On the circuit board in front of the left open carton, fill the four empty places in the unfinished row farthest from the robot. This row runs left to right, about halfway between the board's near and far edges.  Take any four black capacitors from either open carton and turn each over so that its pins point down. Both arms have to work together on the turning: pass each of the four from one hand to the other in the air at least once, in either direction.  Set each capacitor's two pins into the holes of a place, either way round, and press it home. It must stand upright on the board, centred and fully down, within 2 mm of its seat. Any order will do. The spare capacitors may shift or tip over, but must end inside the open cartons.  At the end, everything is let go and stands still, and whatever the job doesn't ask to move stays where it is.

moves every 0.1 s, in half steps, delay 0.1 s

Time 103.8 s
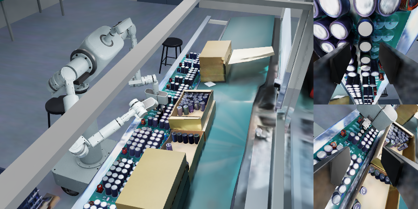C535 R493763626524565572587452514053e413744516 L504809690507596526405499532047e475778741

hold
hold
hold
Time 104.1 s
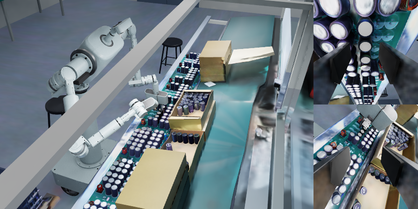C535 R493763626524565572587452514053e413744516 L504809690507596526405499532047e475778741

done
